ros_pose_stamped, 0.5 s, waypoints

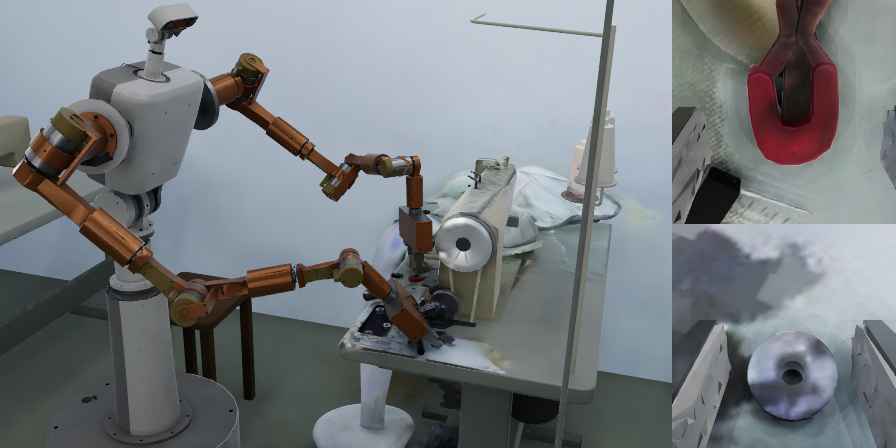R 730 -89 17, 63 29 -72, 42 -91 0, 30. L 599 246 40, 6 -3 -100, 53 -85 5, 42. Camera 1044 -1617 858, -32 88 -34, 94 34 0
right_pose: {position: {x: 0.7296, y: -0.0893, z: 0.0174}, orientation: {x: -0.905, y: -0.200, z: -0.365, w: 0.081}}
right_gripper: {position: 0.0296}
left_pose: {position: {x: 0.5986, y: 0.2458, z: 0.0404}, orientation: {x: 0.960, y: 0.277, z: 0.025, w: 0.021}}
left_gripper: {position: 0.0422}

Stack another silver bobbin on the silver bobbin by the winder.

right_pose: {position: {x: 0.6777, y: -0.0827, z: 0.0532}, orientation: {x: -0.919, y: -0.146, z: -0.361, w: 0.059}}
right_gripper: {position: 0.0286}
left_pose: {position: {x: 0.5985, y: 0.2459, z: 0.0405}, orientation: {x: 0.960, y: 0.277, z: 0.025, w: 0.021}}
left_gripper: {position: 0.0417}
